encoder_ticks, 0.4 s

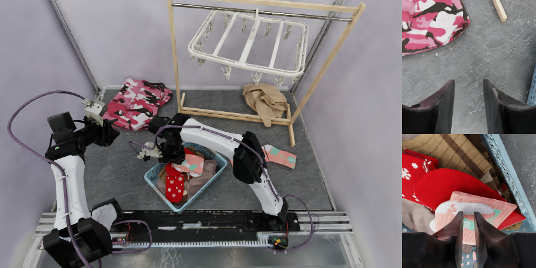R joints 60 126 117 -72 -8 -42, 216 76 110, -5 21 -98, 97 23 0, 12. L joints 24 53 52 -35 43 27, 278 312 237, 81 -39 -43, -43 -90 1, 32. Camera -193 1 891, 57 -2 -82, -1 -100 2
2729,3476,3374,1231,1955,1569,12,2324,2650,2638,1647,2538,2354,32

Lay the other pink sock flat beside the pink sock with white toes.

2729,3464,3338,1246,1950,1570,0,2324,2650,2638,1647,2538,2354,31
